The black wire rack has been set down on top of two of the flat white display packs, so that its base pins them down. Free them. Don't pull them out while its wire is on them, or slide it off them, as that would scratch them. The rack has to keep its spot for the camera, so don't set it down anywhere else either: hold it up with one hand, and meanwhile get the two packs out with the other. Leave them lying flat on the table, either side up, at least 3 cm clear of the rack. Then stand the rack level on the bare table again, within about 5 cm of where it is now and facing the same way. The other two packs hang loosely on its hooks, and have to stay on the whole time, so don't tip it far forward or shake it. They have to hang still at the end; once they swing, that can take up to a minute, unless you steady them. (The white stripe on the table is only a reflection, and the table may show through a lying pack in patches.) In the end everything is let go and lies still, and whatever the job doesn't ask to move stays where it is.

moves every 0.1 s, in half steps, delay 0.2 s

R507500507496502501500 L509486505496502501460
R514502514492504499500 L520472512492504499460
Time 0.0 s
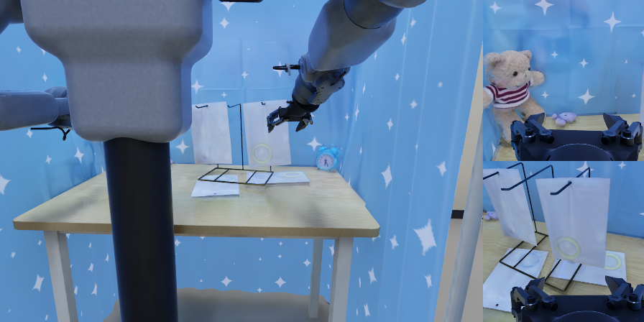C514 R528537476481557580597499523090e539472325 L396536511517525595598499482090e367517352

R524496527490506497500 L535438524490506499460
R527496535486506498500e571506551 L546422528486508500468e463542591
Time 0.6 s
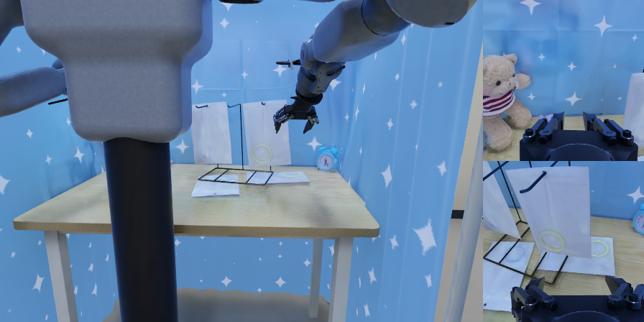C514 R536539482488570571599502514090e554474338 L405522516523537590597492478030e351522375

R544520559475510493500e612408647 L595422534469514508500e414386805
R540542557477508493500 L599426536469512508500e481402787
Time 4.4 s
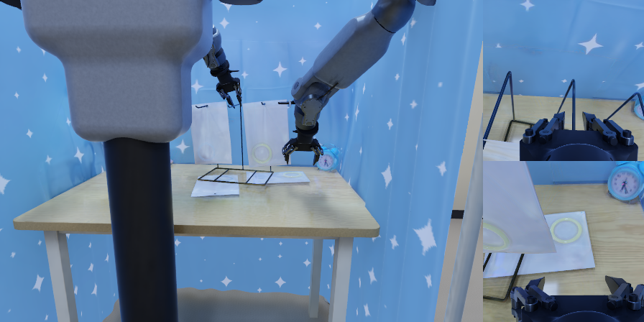C514 R549570503504580560600500493090e585453396 L494521546532574559595472483029e381476486

hold
L500500500500500500471
L500500500500500500471
L500500500500500500482
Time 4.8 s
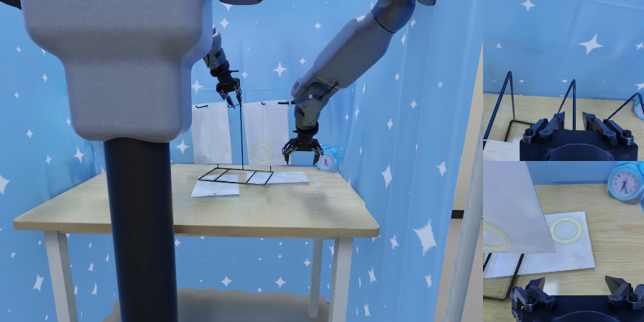C514 R549570503504580560600500493090e585453396 L493521546532574559595472484023e381476486

L500500500500500500495
L500500500500500500495
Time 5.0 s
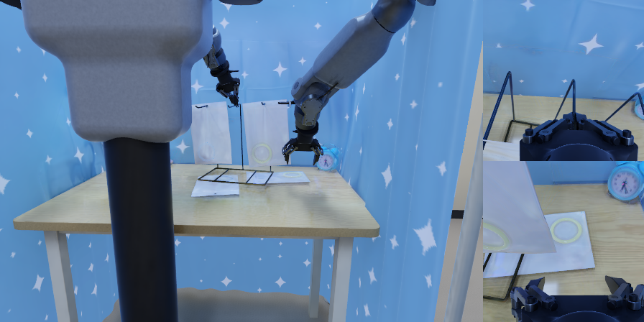C514 R549570503504580560600500493090e585453396 L493521546532574559595472484005e381476486

L500500500500500500495
L499498496
L499496494
L499492492502500500495
L497490490504500499495e489478506
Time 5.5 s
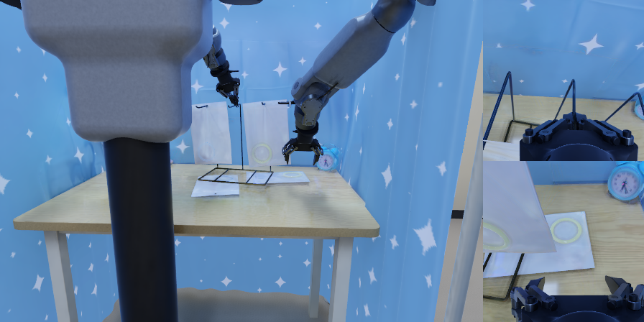C514 R549570503504580560600500493090e585453396 L493521546532574559595472484005e381476486

L499476494e491468507
L500464498
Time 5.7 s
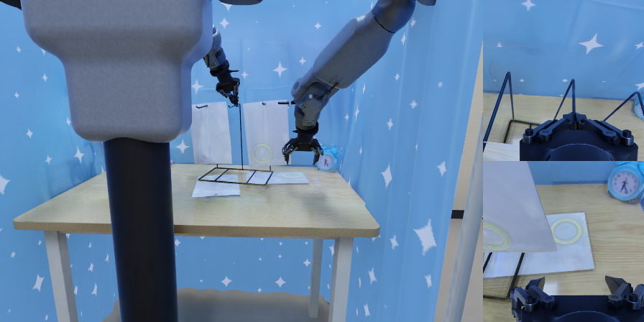C514 R549570503504580560600500493090e585453396 L493521545532574559595472484005e381475486

L502440502
L504424501
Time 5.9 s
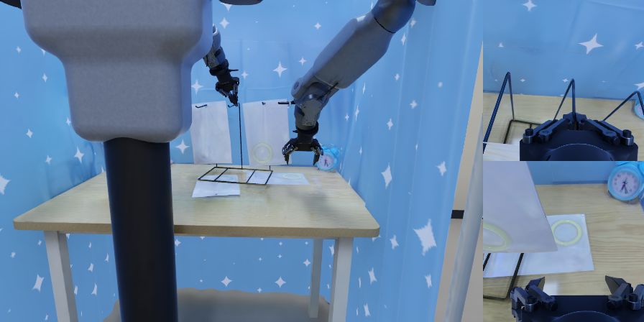C514 R549570503504580560600500493090e585453396 L493520544531574560595473484005e380472487

L506400503
L506390503e500426512
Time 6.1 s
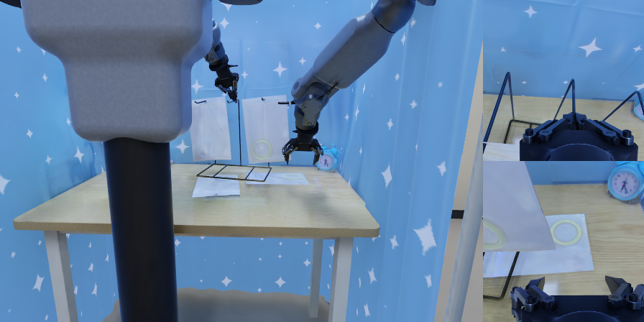C514 R549570503504580560600500493090e585453396 L492515544531574559595473484005e380470488

L505380509e500414512
L500378516
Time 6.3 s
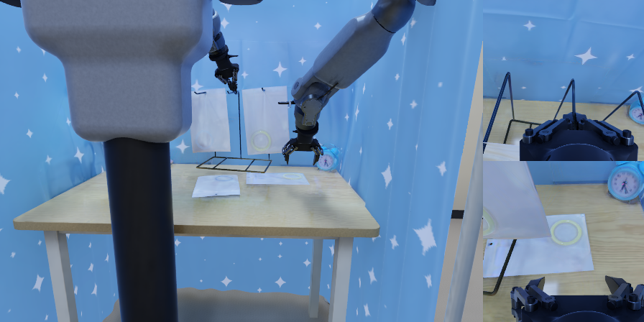C514 R549570503504580560600500493090e585453396 L492506544531574559595473484005e381465489

R500504514502500502500 L497382523
R499510526 L499380524
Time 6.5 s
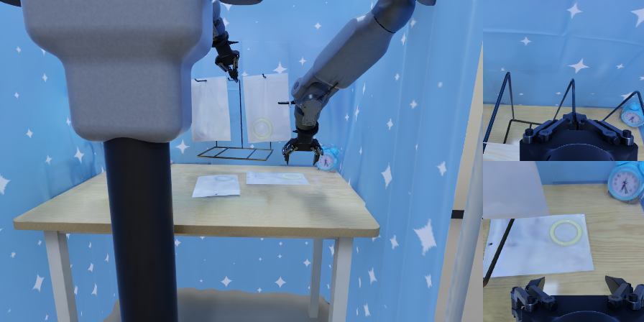C514 R549570503504580560600500493090e585453397 L493495544532574559595473483005e381457490

R502520546 L498378529e501410496
R498526561502500498500 L494380531e501404492
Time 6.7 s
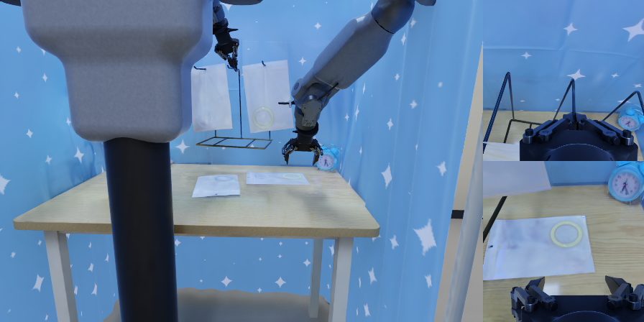C514 R549570504504579561600501493090e585452399 L492485546532574559595473483005e382450490

R497530573504498498500 L492378535506498499495
R495534571 L492384533
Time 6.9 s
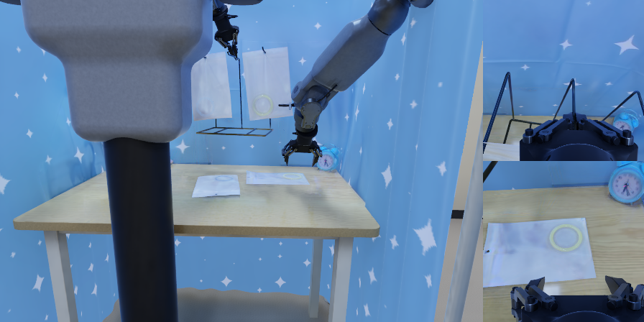C514 R550572509504579561600501492090e584452405 L492474548532574559595472483005e383442490

R497534573502498498500 L497384525
R496530577504498498500 L497382523e516428482
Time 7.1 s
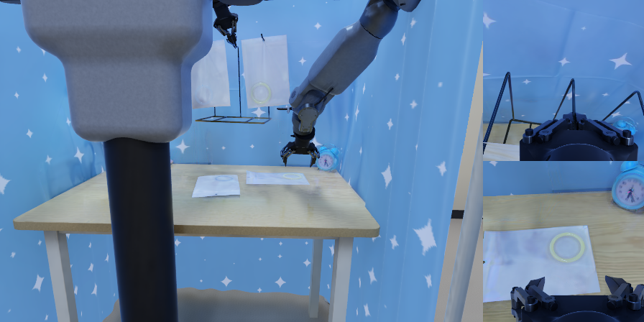C514 R550576516504578562600501492090e583451415 L491463552532574560595473483005e384435489

R494530575504498499500 L496396517e514430480
R495528573 L496406517
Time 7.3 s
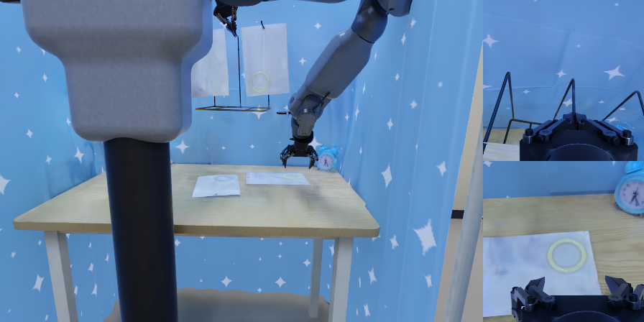C514 R550579523504578563600501492090e581452424 L491453553532574560595473483005e386429488

R496524561504498499500 L497432510
R494516549 L499442504
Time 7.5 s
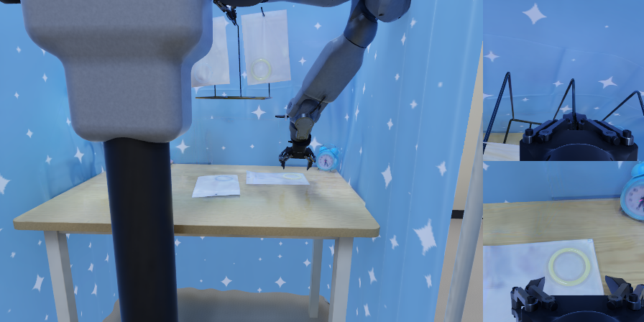C514 R550582530504577563600501492090e578453432 L491443555532573560595473483005e388422486

R497512523 L498466502
R497502510 L500482502e495486495
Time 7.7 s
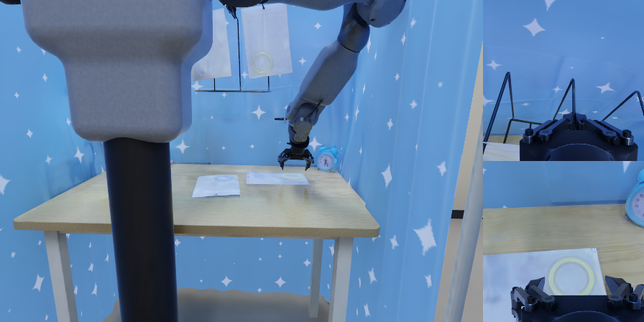C514 R550584536504576565600501492090e576455437 L491437556532573560595473483005e389419485

R499498504 L500492500e494490497
R498498502 L500492500
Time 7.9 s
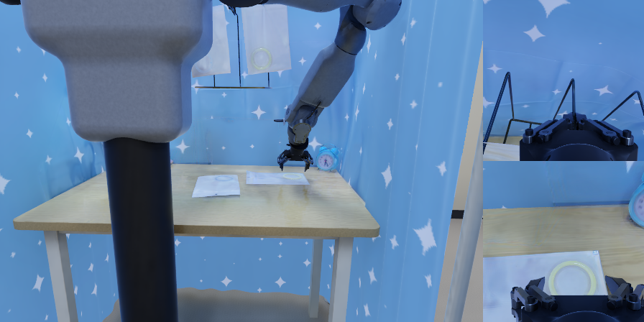C514 R550585538504576565600501493090e575456439 L491435556532573561595473484005e390418484

R498498502 L498492500
R498498502 L498492500
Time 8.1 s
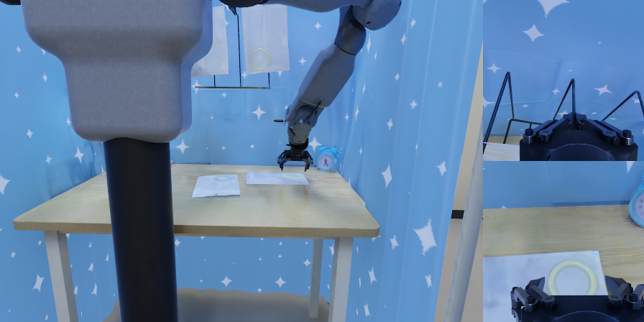C514 R550585538504576565600501493090e575456439 L491435556532573560595473483005e390417484

L498494500
L500494500
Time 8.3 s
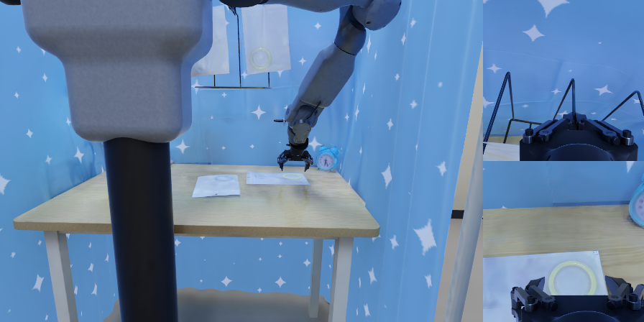C514 R550585538504576565600501493090e575456439 L491435556532573561595473483005e390417484

hold
hold
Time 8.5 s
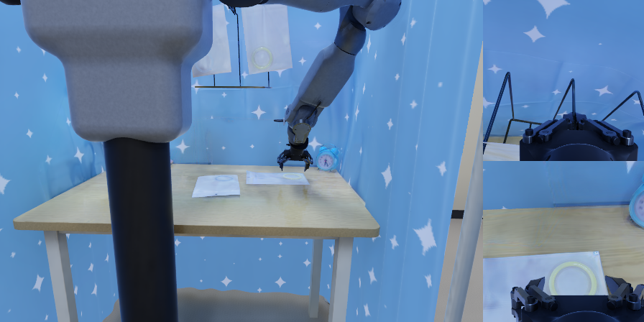C514 R549585538504576565600501493090e575456439 L491435556532573561595473484005e390417484

hold
hold
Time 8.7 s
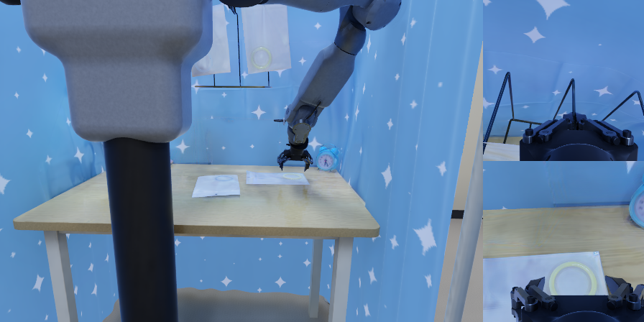C514 R549585538504576565600501493090e575456439 L491434556532573561595473484005e390416484

hold
hold
